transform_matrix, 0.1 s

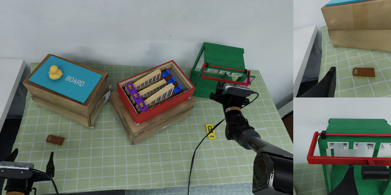R 455 -375 207, 96 -13 -24, -14 -99 -1, 55. L 174 310 160, 93 7 -37, -2 -98 -22, 100. Camera 5 2 849, 51 -7 -86, 1 -100 9
right matrix: 0.239 -0.137 0.961 0.455 -0.039 -0.991 -0.131 -0.375 0.970 -0.007 -0.242 0.207; gripper: 0.055
left matrix: 0.379 -0.019 0.925 0.174 -0.211 -0.975 0.067 0.310 0.901 -0.220 -0.373 0.160; gripper: 0.100

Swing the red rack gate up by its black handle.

right matrix: 0.240 -0.136 0.961 0.456 -0.039 -0.991 -0.131 -0.372 0.970 -0.006 -0.243 0.206; gripper: 0.025
